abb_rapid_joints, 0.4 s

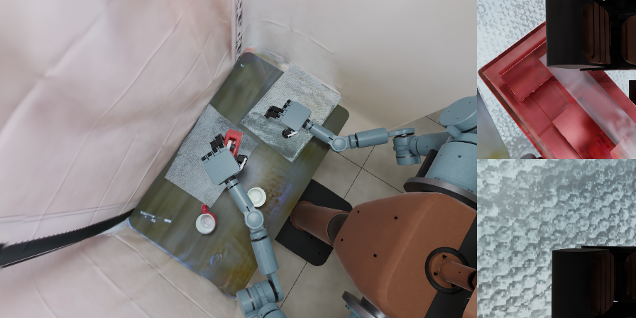R joints 100 -88 45 65 -88 -45 -79, 450 -266 16, -6 2 -100, -89 46 7, 92, tips -75 -59 117, -101 -164 116, -77 -178 113, -14 -82 62, 5 -92 52. L joints -123 -99 -48 55 -105 15 -101, 554 -8 177, -11 -27 -96, 99 -6 -10, 67, tips -68 68 110, -91 159 115, -58 149 113, -12 83 61, 8 92 53. Camera 439 97 1059, 8 -11 -99, -84 -55 0
T_ROB_R: MoveAbsJ [100.4,-88.0,44.8,64.5,-87.8,-44.9,-78.7], vmax, fine, tool0;
T_ROB_R: g_MoveTo 91.8;
T_ROB_R: Set_thumb [-75.3,-59.5,117.4];
T_ROB_R: Set_index [-100.5,-163.8,116.5];
T_ROB_R: Set_middle [-77.5,-177.7,112.6];
T_ROB_R: Set_ring [-14.2,-81.7,61.9];
T_ROB_R: Set_little [5.4,-91.9,52.4];
T_ROB_L: MoveAbsJ [-122.9,-99.4,-47.8,55.1,-105.2,14.9,-101.3], vmax, fine, tool0;
T_ROB_L: g_MoveTo 66.6;
T_ROB_L: Set_thumb [-68.3,68.2,110.1];
T_ROB_L: Set_index [-91.3,159.0,114.7];
T_ROB_L: Set_middle [-58.2,149.0,113.3];
T_ROB_L: Set_ring [-12.1,82.5,61.3];
T_ROB_L: Set_little [8.4,91.6,53.1];

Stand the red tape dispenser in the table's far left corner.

T_ROB_R: MoveAbsJ [100.4,-88.2,44.7,64.6,-87.6,-44.8,-78.9], vmax, fine, tool0;
T_ROB_R: g_MoveTo 94.4;
T_ROB_R: Set_thumb [-75.3,-59.9,117.2];
T_ROB_R: Set_index [-100.4,-163.5,116.6];
T_ROB_R: Set_ring [-14.2,-81.6,61.7];
T_ROB_R: Set_little [5.4,-92.0,52.7];
T_ROB_L: MoveAbsJ [-123.1,-99.3,-48.8,54.1,-104.7,15.8,-101.6], vmax, fine, tool0;
T_ROB_L: g_MoveTo 16.2;
T_ROB_L: Set_index [-91.3,159.2,114.7];
T_ROB_L: Set_ring [-12.1,82.4,61.0];
T_ROB_L: Set_little [8.4,91.5,52.8];
